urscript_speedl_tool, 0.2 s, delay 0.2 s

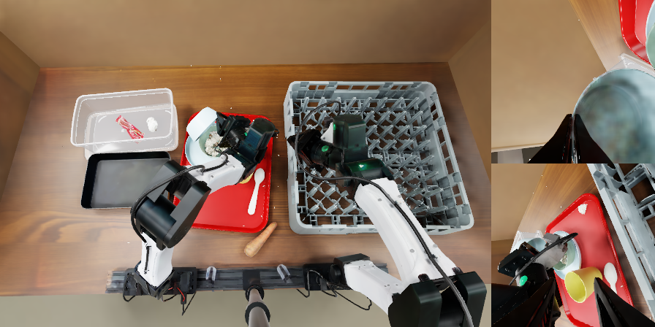R 131 668 310, -52 65 55, 59 74 -33, 38. L -82 707 421, -56 19 81, -49 71 -50, 4. Camera 862, 0 94 35, 100 0 0

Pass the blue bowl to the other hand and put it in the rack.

speedl(in_tool([0.000, 0.000, 0.000, 0.00, 0.00, 0.00]), a=5) # right
rq_move(150) # right
speedl(in_tool([-0.011, -0.058, -0.056, -0.25, 0.50, -0.46]), a=5) # left
rq_move(255) # left
